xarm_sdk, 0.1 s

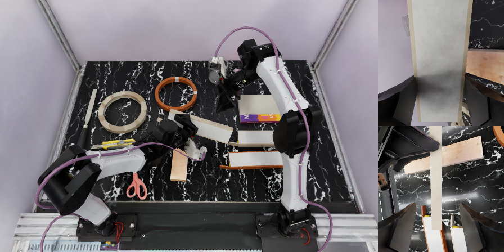R 368 -77 207, -14 78 -61, 90 -15 -40, 62. L 337 36 128, 66 -60 -46, -40 23 -89, 65. Camera -174 7 949, 52 2 -85, 1 -100 -2
right.set_servo_cartesian([368.2, -76.6, 206.6, -147.1, -43.0, 56.5])
right.set_gripper_position(610)
left.set_servo_cartesian([337.3, 36.0, 128.2, -117.2, -5.3, -129.5])
left.set_gripper_position(632)

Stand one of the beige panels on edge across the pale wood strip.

right.set_servo_cartesian([361.3, -69.3, 196.6, -146.2, -41.4, 56.0])
right.set_gripper_position(606)
left.set_servo_cartesian([340.5, 31.9, 135.7, -116.1, -5.4, -129.7])
left.set_gripper_position(230)
